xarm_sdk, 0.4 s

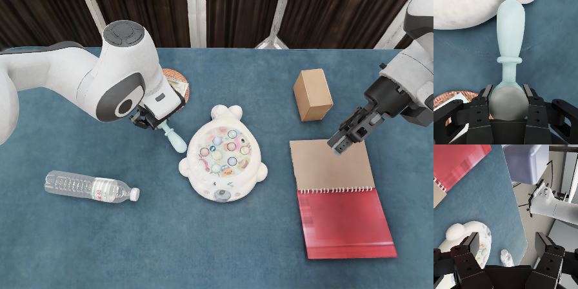R 475 -252 213, -59 61 -53, -52 22 82, 66. L 591 150 55, -1 -4 -100, -70 71 -2, 34. Camera 228 -3 815, 37 0 -93, 4 -100 2
right.set_servo_cartesian([475.0, -252.2, 213.3, 122.9, 10.8, -129.3])
right.set_gripper_position(656)
left.set_servo_cartesian([591.2, 149.6, 54.8, -179.1, -2.0, -135.6])
left.set_gripper_position(337)

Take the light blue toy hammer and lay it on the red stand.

right.set_servo_cartesian([472.5, -250.3, 211.7, 122.9, 10.8, -129.2])
right.set_gripper_position(655)
left.set_servo_cartesian([582.5, 139.8, 128.3, -176.3, -1.0, -135.1])
left.set_gripper_position(0)
